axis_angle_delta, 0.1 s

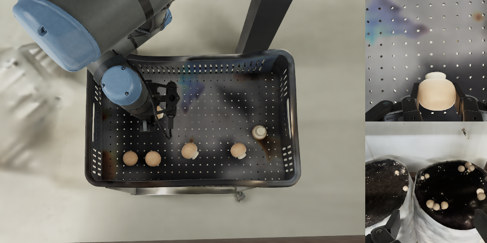R 377 -306 1372, 84 4 -54, 3 -100 -1, 88. L -375 90 693, 1 -16 -99, -100 1 -1, 42. Camera -626 -3 1892, 19 1 -98, -1 -100 -1

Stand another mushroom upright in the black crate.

left position: 0.0 -0.1 1.3; rotation: 1.00 0.00 0.00 7.7; gripper: 0.2
